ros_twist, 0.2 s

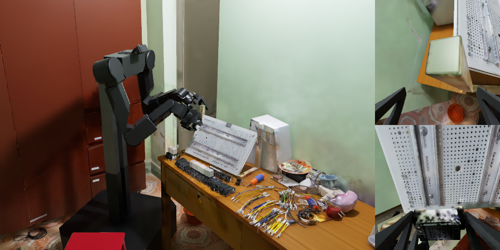R 396 55 191, 34 69 -64, -38 -53 -76, 70. L 373 216 205, 78 -3 -62, -35 -85 -39, 99. Camera 970 -1741 874, -31 89 -34, 94 33 0

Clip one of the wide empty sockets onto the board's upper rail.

right_twist: {linear: {x: 0.018, y: 0.042, z: 0.000}, angular: {x: 0.14, y: -0.05, z: -0.05}}
right_gripper: {position: 0.055}
left_twist: {linear: {x: 0.000, y: 0.000, z: 0.000}, angular: {x: 0.00, y: 0.00, z: 0.00}}
left_gripper: {position: 0.099}
